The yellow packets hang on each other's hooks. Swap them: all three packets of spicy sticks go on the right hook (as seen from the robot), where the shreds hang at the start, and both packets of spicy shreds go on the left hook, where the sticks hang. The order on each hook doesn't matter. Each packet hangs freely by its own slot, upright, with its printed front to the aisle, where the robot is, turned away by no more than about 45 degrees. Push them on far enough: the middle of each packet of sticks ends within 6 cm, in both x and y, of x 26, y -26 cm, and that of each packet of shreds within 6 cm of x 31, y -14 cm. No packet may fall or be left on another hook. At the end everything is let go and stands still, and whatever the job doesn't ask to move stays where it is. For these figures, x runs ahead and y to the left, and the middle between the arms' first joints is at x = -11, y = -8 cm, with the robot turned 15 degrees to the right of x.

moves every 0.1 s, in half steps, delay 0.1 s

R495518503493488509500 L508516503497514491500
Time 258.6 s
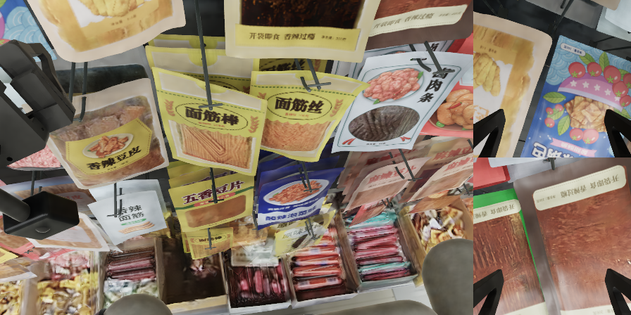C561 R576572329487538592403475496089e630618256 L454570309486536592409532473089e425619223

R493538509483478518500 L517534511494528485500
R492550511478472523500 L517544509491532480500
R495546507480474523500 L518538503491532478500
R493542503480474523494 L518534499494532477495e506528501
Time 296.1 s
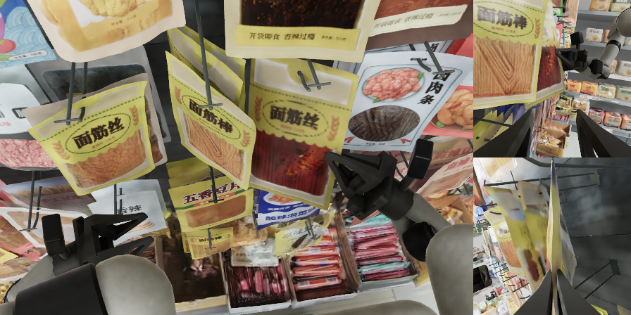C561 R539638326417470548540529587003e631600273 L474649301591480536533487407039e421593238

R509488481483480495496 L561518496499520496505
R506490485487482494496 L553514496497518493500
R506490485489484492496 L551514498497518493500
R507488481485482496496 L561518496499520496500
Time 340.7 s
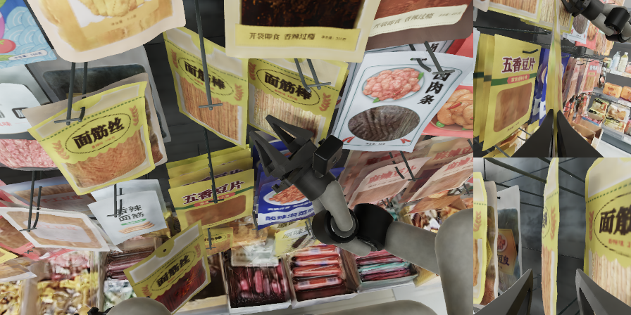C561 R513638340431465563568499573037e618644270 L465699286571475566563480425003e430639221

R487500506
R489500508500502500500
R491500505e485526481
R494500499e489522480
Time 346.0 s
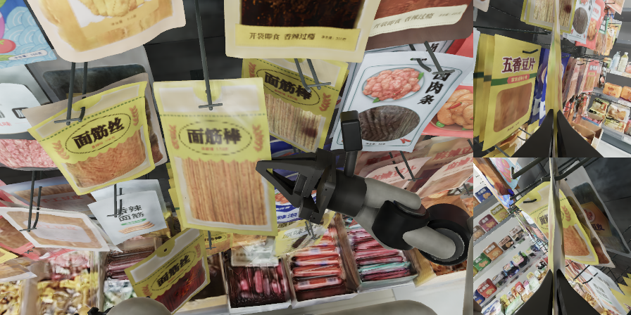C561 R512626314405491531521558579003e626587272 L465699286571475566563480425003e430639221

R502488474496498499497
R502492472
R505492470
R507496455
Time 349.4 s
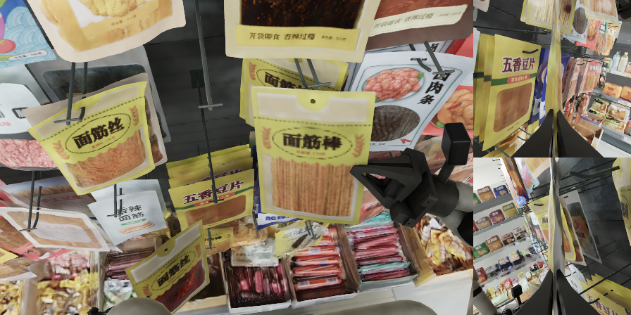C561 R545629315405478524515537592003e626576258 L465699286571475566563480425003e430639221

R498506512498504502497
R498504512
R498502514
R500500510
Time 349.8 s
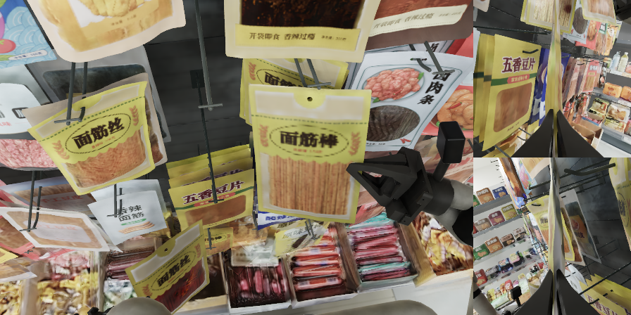C561 R544630317406478525515538591003e626577260 L465699286571475566563480425003e430639221

R501502504
R502502502
hold
hold
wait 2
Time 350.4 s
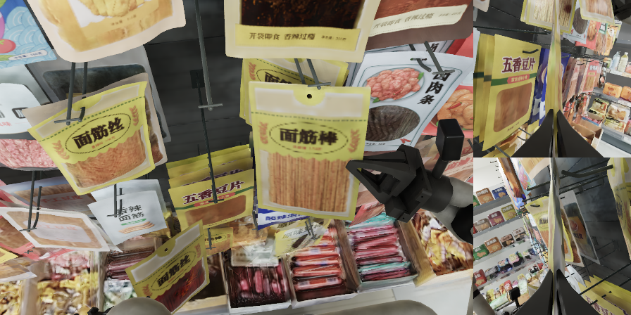C561 R544630317406478525516538591003e626577260 L465699286571475566563480425003e430639221

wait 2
R504500499498504500497
R507500495498506500497
R506500499
R501498506
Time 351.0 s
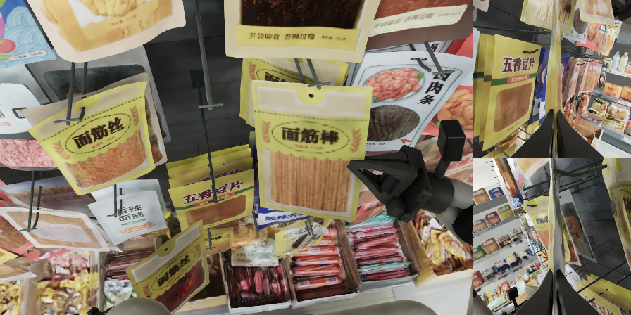C561 R545630318406479528518539590003e626577260 L465699286571475566563480425003e430639221

R499498506
hold
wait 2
R497496508500498502497
R496494514499496504497
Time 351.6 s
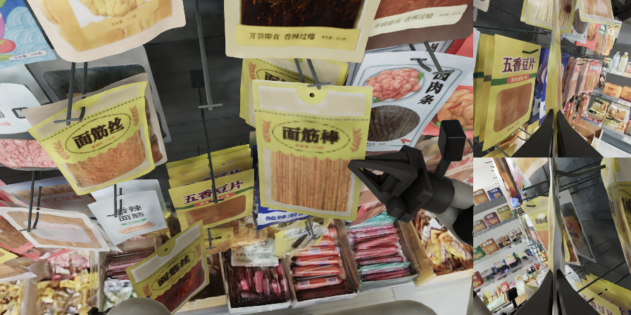C561 R545630318406479528518539590003e626577260 L465699286571475566563480425003e430639221

R496494515
R494500509
R494502509
R494504509
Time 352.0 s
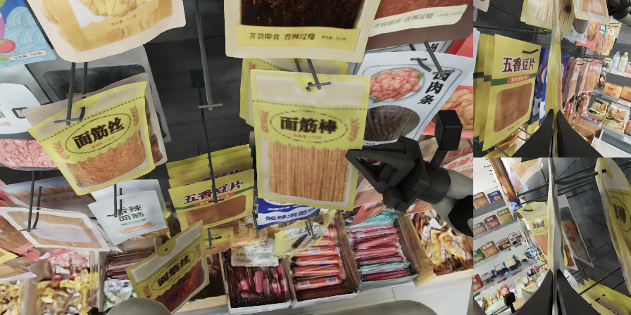C561 R544630322407477528518539590003e626578262 L465699286571475566563480425003e430639221

R497502508
R495502505
R497504508
R497506508502500500497
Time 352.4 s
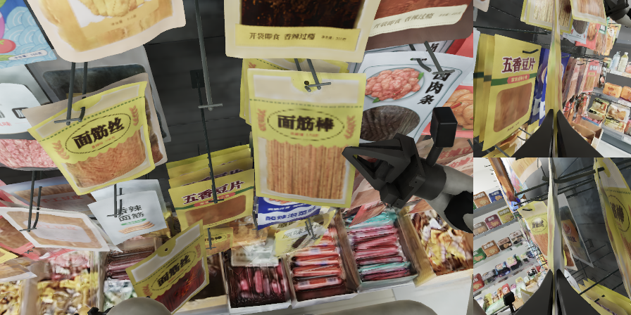C561 R543630323407477527517539590003e626579264 L465699286571475566563480425003e430639221

R497504504
hold
hold
hold
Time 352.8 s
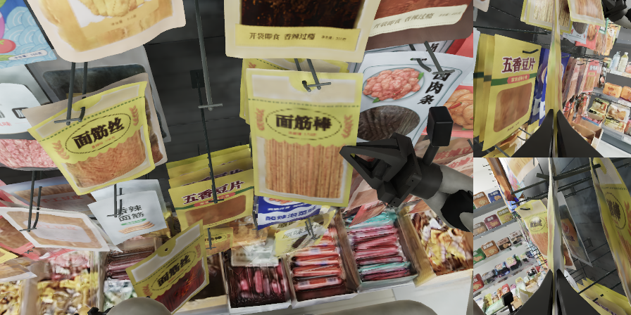C561 R543631324407477528517540590003e626581266 L465699286571475566563480425003e430639221

R496504512516506501497
R492512523528514500497
R487518530526516500497
R485514532522514501497
R486510538522512501497
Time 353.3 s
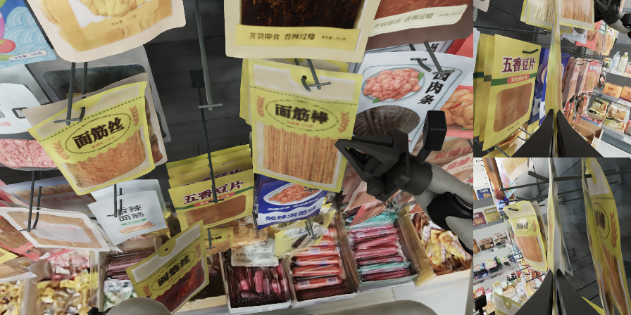C561 R542634331410472534528522593003e625589274 L465699286571475566563480425003e430639221

R486510540522512501497
R487510532518510503497 L512472500497504493498e489480494
R488508524516508502497 L526444502496510487498e475458502
R489506520512506502497 L531440499498514488498
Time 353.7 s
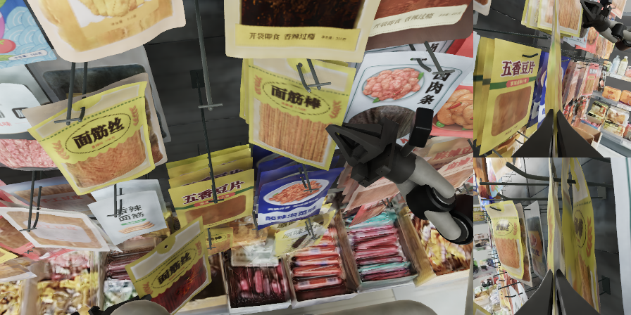C561 R540636338414466537536510593003e623596282 L468693286571472564560476423003e428636221

R492502511506502501514 L525444498496514487498
L529440498494512485498
L526442502496512487498
L522442503498512488498
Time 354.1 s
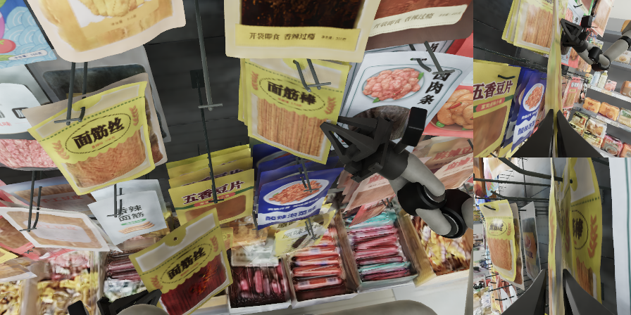C561 R539636340414465537537508592015e622599284 L474681286574466558550469419003e423627225

L524436504496512485498
L526440502496512485498
R504500499500500500506 L523440508492510489498
R507500497500500500506 L520438513485508492498
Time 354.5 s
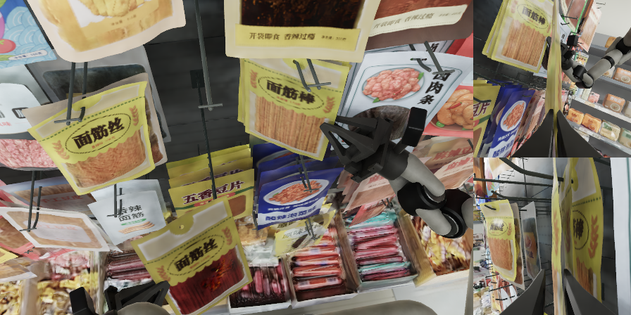C561 R539636340414465537537508593017e622599284 L478670287574460554541463417003e421619230

R507500497 L518442515485508494498
R519502493 L516442517485508496498
R530502487 L518438517483506493498
R531504485e516496474 L520440515485506494498
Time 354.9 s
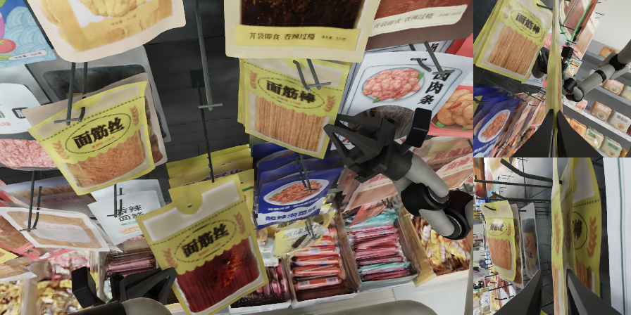C561 R542636339414465538538507592021e623598283 L483658289575461554534452419003e419606238

R529502484e516496476 L518442515485508494498
R531506481 L520440515483508493498
R531508483 L518440515487508494498e518424491
R526512474500508498490 L520436515489508494498
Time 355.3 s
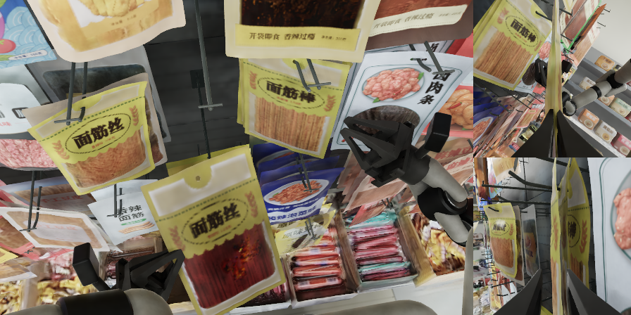C561 R548636337414464537538506592021e625597279 L487646292575464555527440425003e421590242

R522516465505514497490 L521432520491508494498
R520522465503516496494 L519434519493508495498
R515516482500510498500 L514456514499504496498
R513514480500510498489 L512466514500504498498
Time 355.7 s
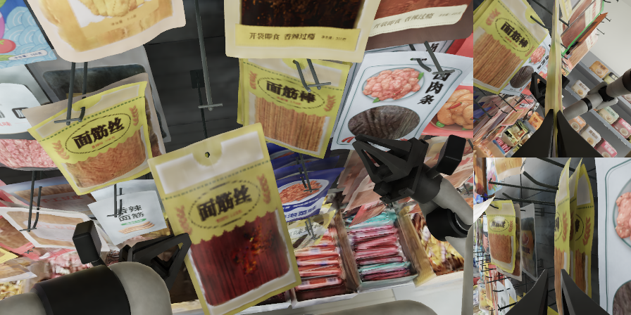C561 R551637331417464542545502589011e626597277 L490635295576467555521432430003e426576236

R516516474503512496489 L512470514497504495498
R517520472500512498500e510510485 L510468514498504498498
R515516480500510498500e513510484 L508474513498502498498
R512514486498508498500 L504482511
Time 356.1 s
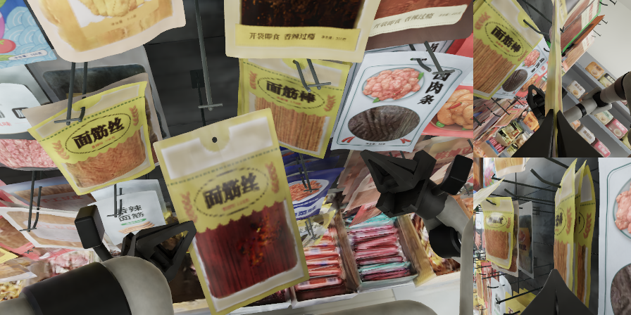C561 R554639327420463547551499586000e626598276 L492630297578467554518430431003e428572232

R506512491496504497500 L500490512
R502506498 L500496514
L499498516e499512484
L497496518e499514482
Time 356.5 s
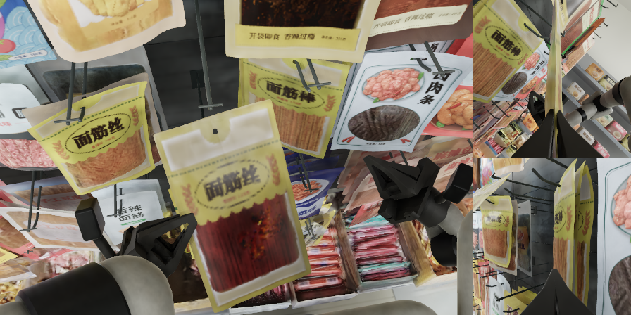C561 R555641325421463549553499585000e627599275 L493628299577466554517429431003e429572230

L495498517
L498498512
Re507502491 L499500504
Re507502491
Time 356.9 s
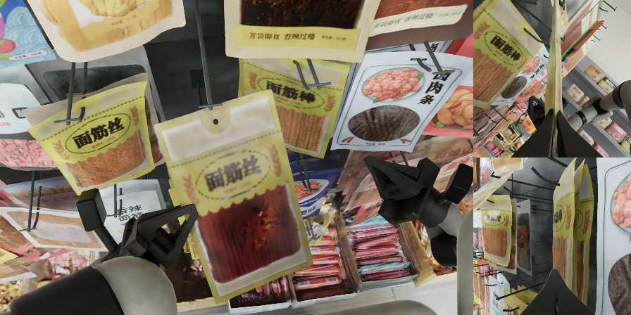C561 R555641326421463550554499584000e627599275 L493627301577465554517430431003e429573228

R501506496
R499504496
hold
hold
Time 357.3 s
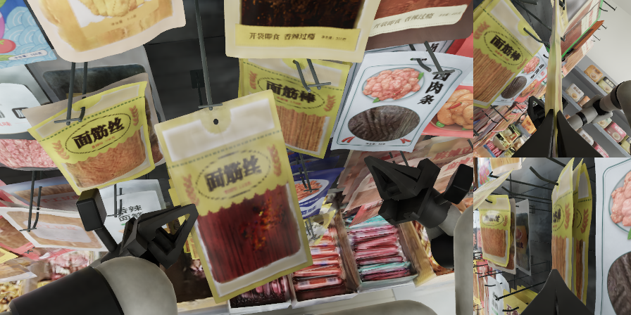C561 R555641325421464550554500584000e628599274 L492628301577465554517430431003e429573228

hold
hold
hold
hold
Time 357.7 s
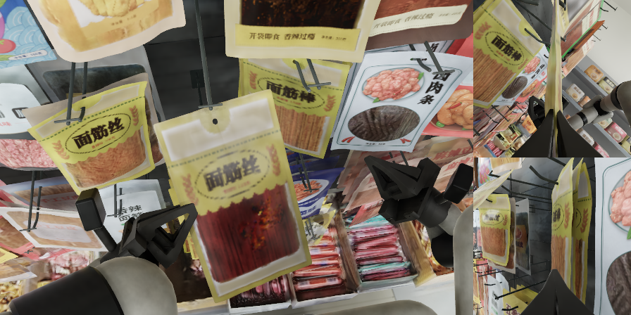C561 R555641326421464550554500584000e628599274 L492628301577465554517430431003e429573228

L496498510498500500498
L496498515498498502498
L496496512
L498496510
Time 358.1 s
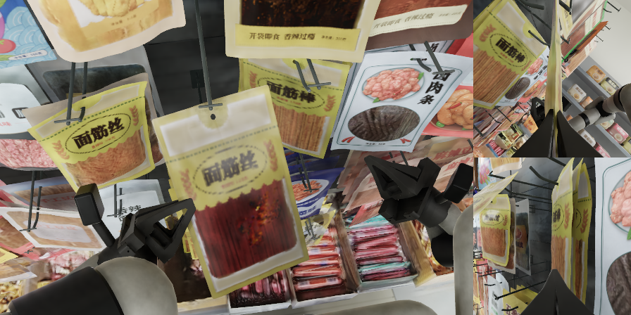C561 R555641326421464550554500584000e628599274 L491628303577467555518429432003e429573228

L498496512498498500498
L498496510e502506486
L498498510e502508488
L500496512
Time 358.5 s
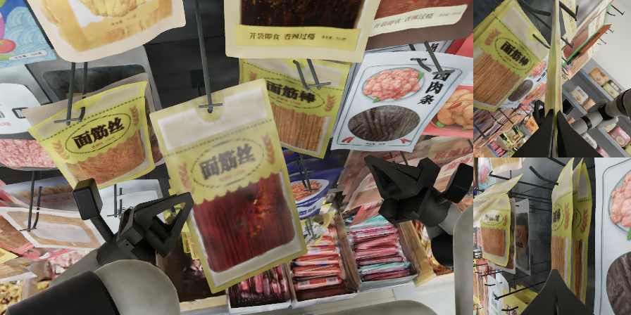C561 R555641326421464550554500584000e628599274 L491628305576468556519428433003e429574227

L501494508
hold
hold
hold
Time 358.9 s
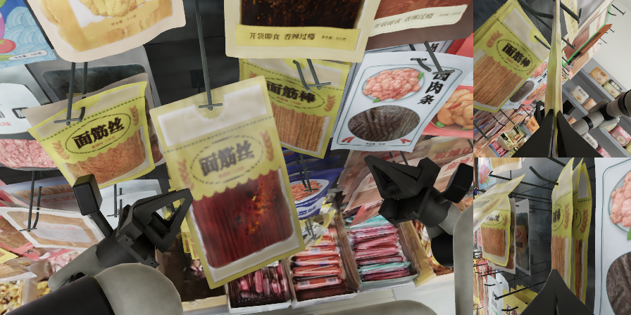C561 R555641326421464550554500584000e628599274 L490627307576468556519428433003e428575227

L501498506502500498498
L500498514504502499498
L499498518
L497502518
L498506516502500500498
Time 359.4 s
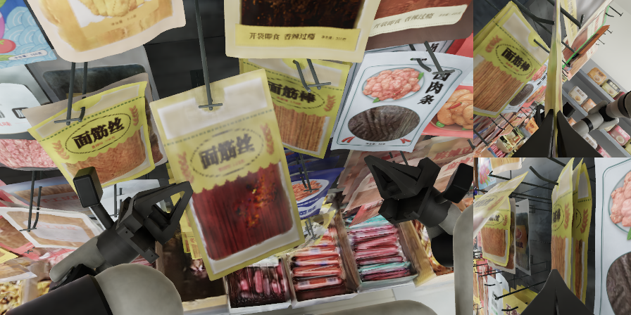C561 R555641326421464550554500584000e628599274 L490627309577466555518430431003e427576229

L498508514506500503498
L496508512
L496508510506500503498
L496510510506500503498
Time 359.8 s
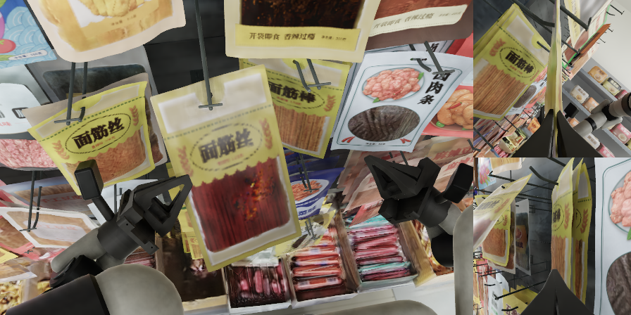C561 R555641326421464550554500584000e628599274 L490628312577465553519432429003e426579231

L498510512506500503498
L499506506
hold
hold
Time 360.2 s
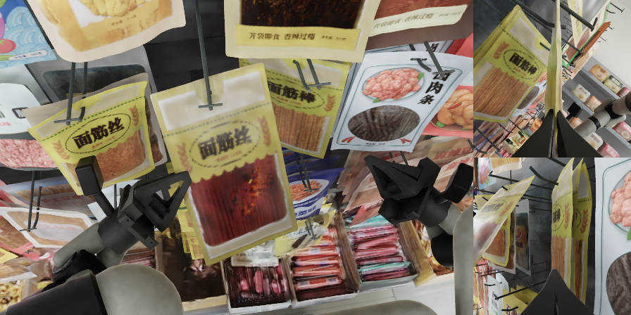C561 R555641326421464550554500584000e628599274 L489629314578465552519434427003e425581233

hold
L499508508513494506498
L497514518526488512498
L501518522530486515498
L503518521530486515498
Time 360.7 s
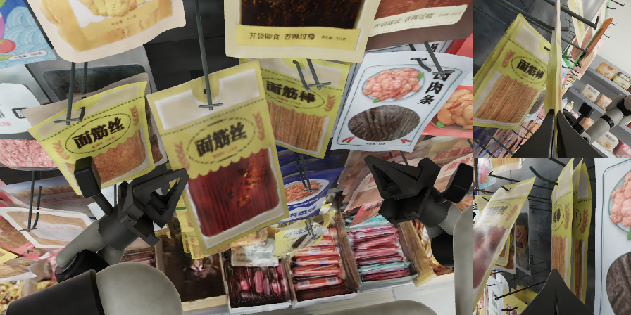C561 R555641326421464550554500584000e628599274 L488631317576463554530447421003e423587237

L501516522530488515498
L499514522528490515498
L494510523530492517498
L492508525531494519498
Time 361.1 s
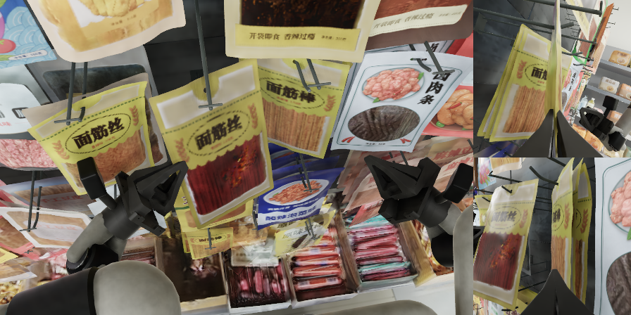C561 R555641326421464550554500584000e628599274 L487634322576460552542469415003e422596243

L490508527531494521498
L492508525529494519498
L498506516520498513498
L501502508511500506498
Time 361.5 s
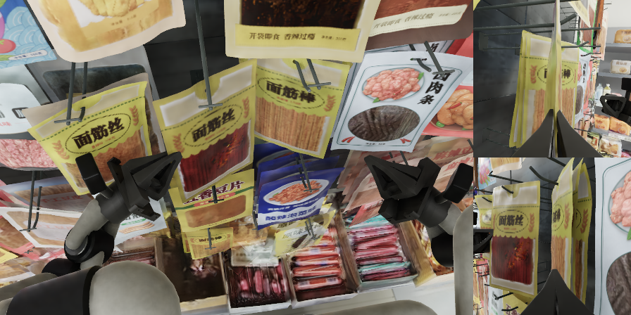C561 R555641326421464550554500584000e628599274 L484635327579461548549492413003e422601247

L502500500506500503514
L500500500502500502507
hold
hold
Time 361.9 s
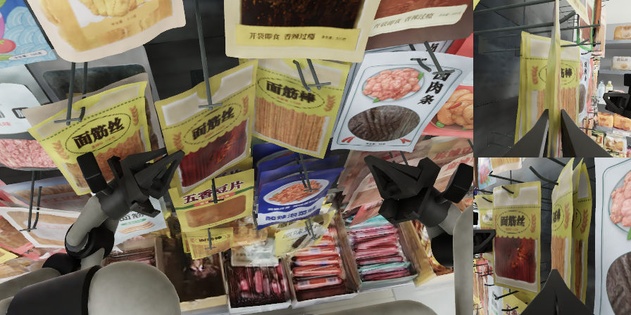C561 R555641326421464550554500584000e628599274 L484635328579461547549494413010e422602248

hold
hold
L500500498500500500510
L500500498502500500510
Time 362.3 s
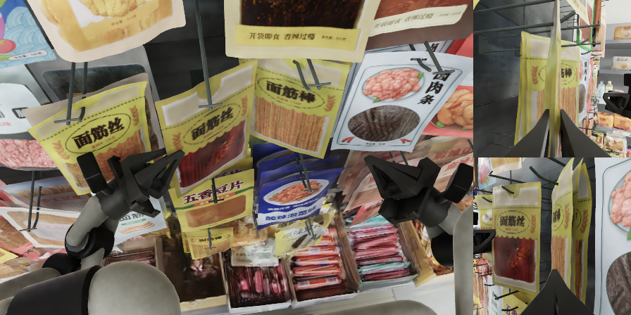C561 R555641326421464550554500584000e628599274 L484635328579461547549494413011e422602248

L502500500500500500506
hold
hold
hold
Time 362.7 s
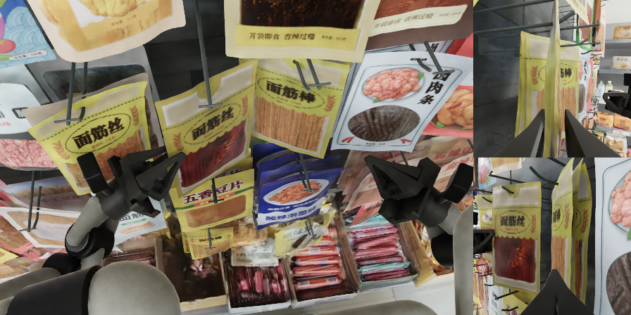C561 R555641326421464550554500584000e628599274 L484635328579461547549494413017e422602248

L485500492500494500500
L470500483500486500500
L459502475500482500500
L460506471498484500500
L464506456498488502507
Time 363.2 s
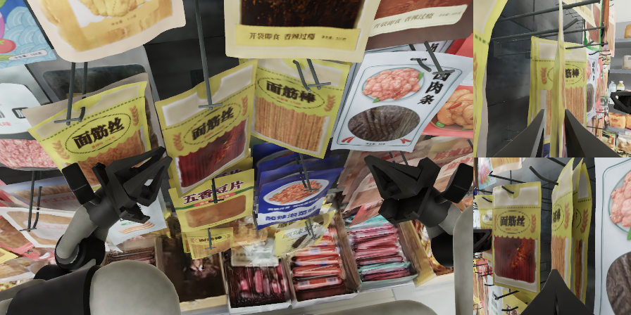C561 R555641326421464550554500584000e628599274 L478635325575461553557496418017e422600245

L465510442497490506507
L464516434496492510510
L464514434498496512507
L477510454499498508500
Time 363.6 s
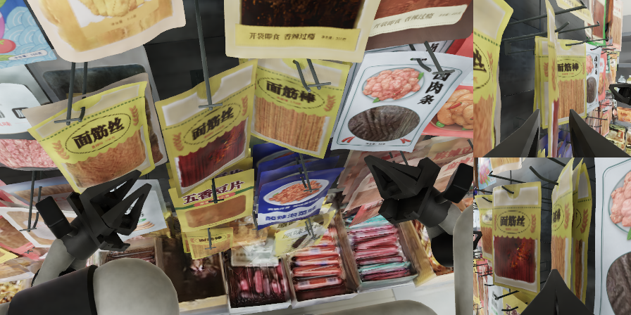C561 R555641326421464550554500584000e628599274 L471637314573465558562499422027e422595240

L459504475495498505500
L437500488493498505500
L429498491493496507500
L433498489493498507500
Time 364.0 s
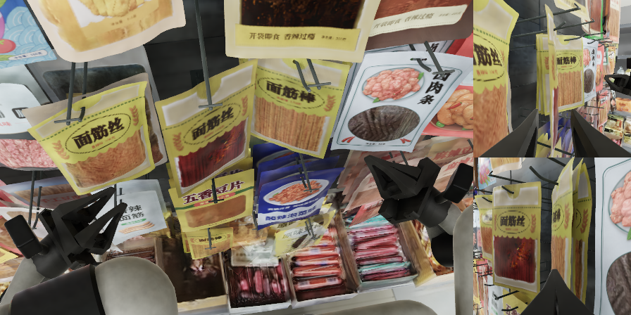C561 R555641326421464550554500584000e628599274 L461638309574470560563500422029e422590237

L433498487493498507500
L431498491493498507500
L435498500493498507505
L442498507493498507505
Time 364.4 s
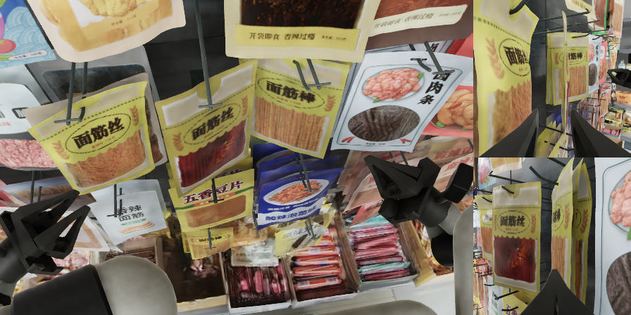C561 R555641326421464550554500584000e628599274 L448637308575475561563499422030e423584234

L454496509495500505500
L471496506
L484496514499500504500
L489496520498502502500
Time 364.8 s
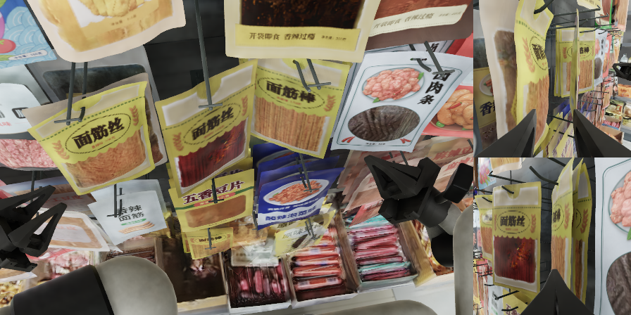C561 R555641326421464550554500584000e628599274 L441637310576480562563499422033e424583234

L490494523
L493496517500502502500
L498500516
L496498515500502502500
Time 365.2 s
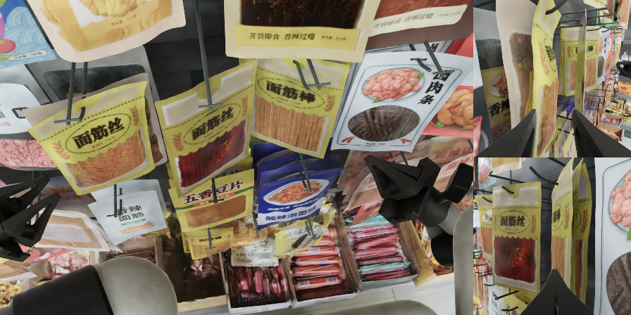C561 R555641326421464550554500584000e628599274 L439636313577482562563499422033e423583235

L498498516
L496498515
L498498510498502500500
L501500504
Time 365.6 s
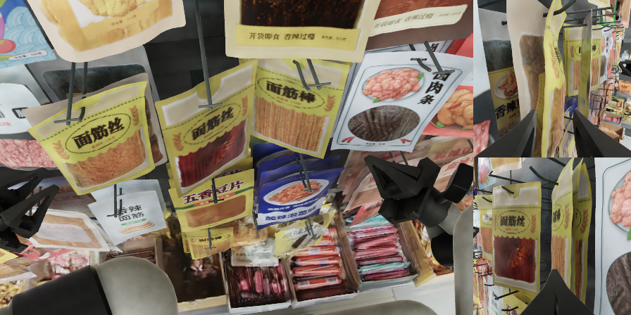C561 R555641326421464550554500584000e628599274 L438636315577482561562499422033e423583235

hold
hold
hold
L512500512
L521500522500502500500
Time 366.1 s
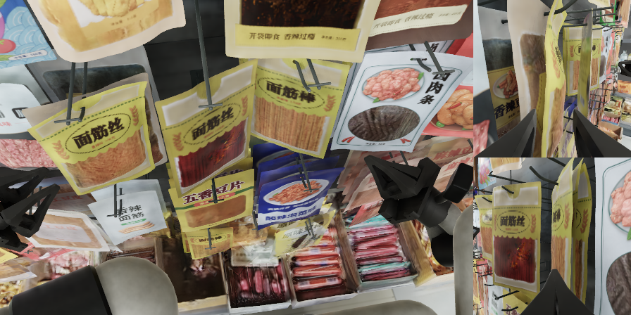C561 R555641326421464550554500584000e628599274 L438636316577483561562499421033e423583235

L523498520
L522498516500506498500
L520500511500506498500
L518498513500506498500
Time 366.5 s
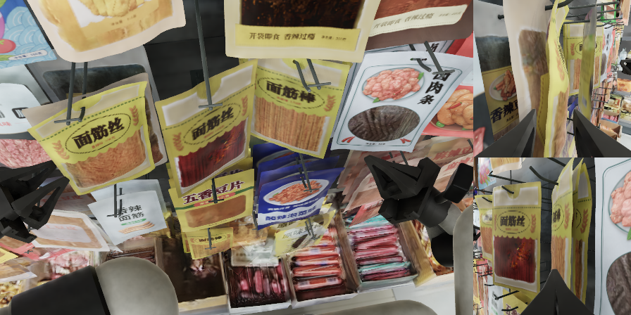C561 R555641326421464550554500584000e628599274 L441636319579484560560499420033e423584236

L517500511
L515498504497514495493
L518498499493526493493
L516496499493528493489
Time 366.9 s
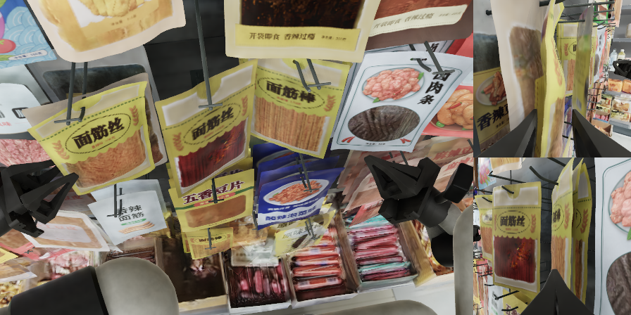C561 R555641326421464550554500584000e628599274 L445636320583484553553496415029e422585237

L510498500493526493493
L506498499493524493487
L504496501493522493491
L500498502497514495493
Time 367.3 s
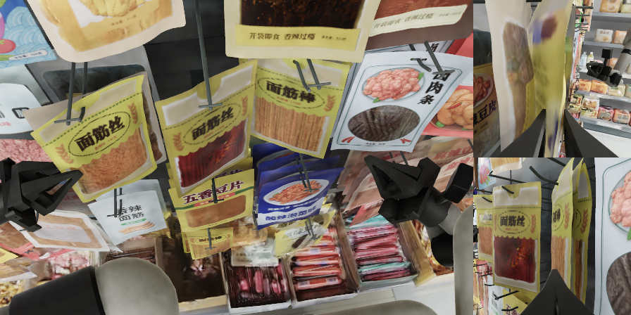C561 R555641326421464550554500584000e628599274 L447636320591483537536489407013e422587239

hold
L500498500500500498491
L500498500498500498491
L500498500498500498493
